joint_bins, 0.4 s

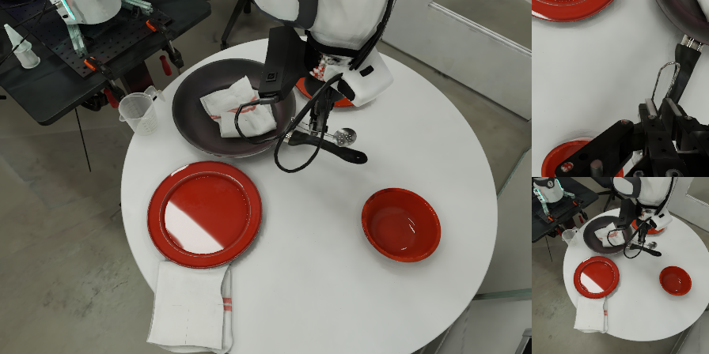R joints -10 48 17 -72 -15 117 -24, 742 24 209, -3 0 -100, -55 84 1, 13. Camera 922 -329 741, -30 35 -89, 75 67 1

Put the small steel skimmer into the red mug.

179 131 126 154 84 63 84 0
